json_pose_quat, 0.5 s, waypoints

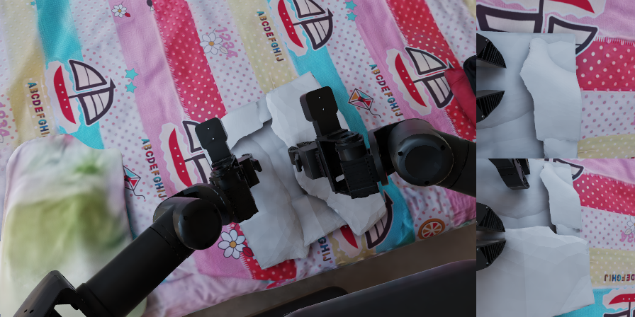R 381 -157 108, 45 11 -89, 8 -99 -8, 10. L 419 -38 35, 44 -20 -87, 0 -97 22, 27. Camera 160 54 929, 29 -10 -95, -34 -94 0
{"right": {"position": [0.381, -0.157, 0.108], "rotation": [0.049, -0.971, -0.030, -0.233], "gripper": 0.010}, "left": {"position": [0.419, -0.038, 0.035], "rotation": [0.110, 0.968, 0.024, 0.225], "gripper": 0.027}}

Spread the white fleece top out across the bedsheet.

{"right": {"position": [0.391, -0.145, 0.063], "rotation": [0.038, -0.972, -0.014, -0.232], "gripper": 0.000}, "left": {"position": [0.416, -0.026, 0.092], "rotation": [0.087, 0.970, 0.022, 0.227], "gripper": 0.028}}
